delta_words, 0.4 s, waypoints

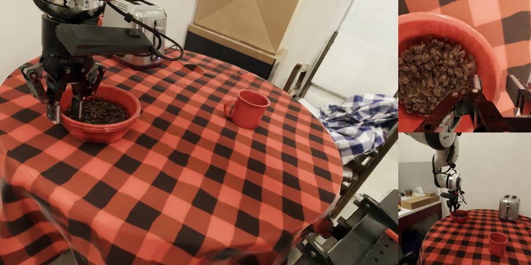R -175 282 393, -5 99 -10, -57 -11 -81, 37. Camera 349, 14 55 82, 97 -24 0

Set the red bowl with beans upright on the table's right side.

R left 3 down 1 near 3 tipnear 1 ccw 1 tipleft 2 close 1
